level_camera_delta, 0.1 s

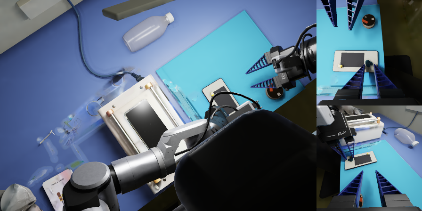R 264 1095 243, -80 54 -25, -30 0 95, 40. L 209 1133 129, 44 84 33, 55 4 -83, 29. Camera 1162, 0 99 15, 100 0 0

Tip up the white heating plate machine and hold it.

R500500500500500500501 L499498501500500500501
